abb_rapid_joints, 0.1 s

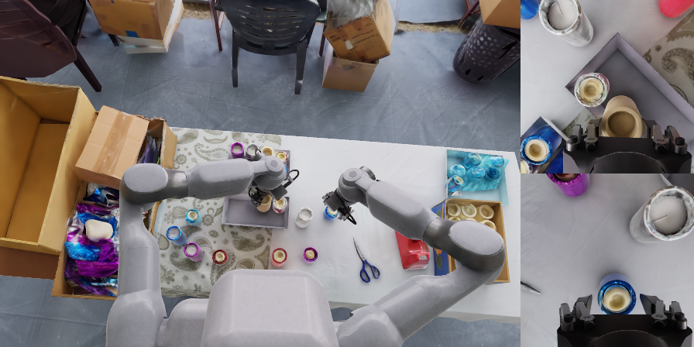R joints 35 31 -98 99 -2 0 -59, 422 -297 53, 0 1 -100, 74 67 0, 68. L joints -24 -80 79 -81 -3 22 69, 446 -41 90, 0 0 -100, -67 74 0, 54. Camera 70 -21 1326, 36 0 -93, 2 -100 1
T_ROB_R: MoveAbsJ [35.3,30.8,-98.3,99.0,-1.9,0.1,-58.5], vmax, fine, tool0;
T_ROB_R: g_MoveTo 67.6;
T_ROB_L: MoveAbsJ [-23.9,-79.8,79.1,-81.2,-3.0,22.1,69.1], vmax, fine, tool0;
T_ROB_L: g_MoveTo 53.6;

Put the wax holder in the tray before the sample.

T_ROB_R: MoveAbsJ [34.5,31.1,-98.4,98.7,-2.1,-0.2,-57.7], vmax, fine, tool0;
T_ROB_R: g_MoveTo 28.0;
T_ROB_L: MoveAbsJ [-22.3,-80.4,79.9,-79.7,-2.3,21.7,67.8], vmax, fine, tool0;
T_ROB_L: g_MoveTo 28.3;
